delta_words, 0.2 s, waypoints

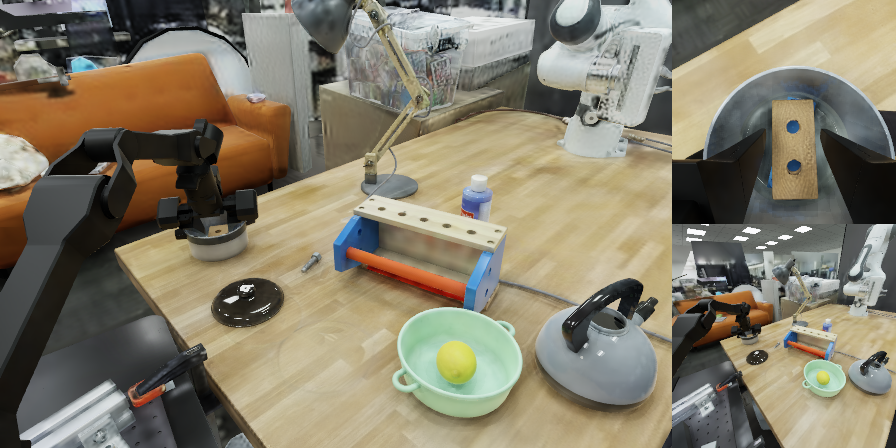R -269 430 761, -7 88 46, 99 0 15, 49. Camera 471, -2 49 87, 100 5 0

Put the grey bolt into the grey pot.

R up 16 near 1 tipaway 1 open 1
